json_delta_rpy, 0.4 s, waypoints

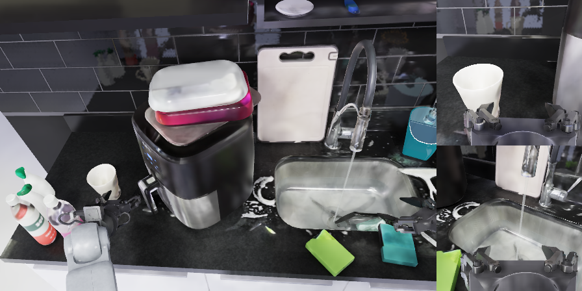R 430 -329 122, 80 23 -56, 27 -96 0, 89. L 748 390 87, 87 -20 -45, -23 -97 0, 89. Camera 72 189 899, 68 -12 -72, -26 -96 -8

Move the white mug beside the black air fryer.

{"left": {"position": {"x": -3.8, "y": 27.6, "z": -2.3}, "rotation": {"roll": -0.1, "pitch": -0.5, "yaw": 15.6}}}
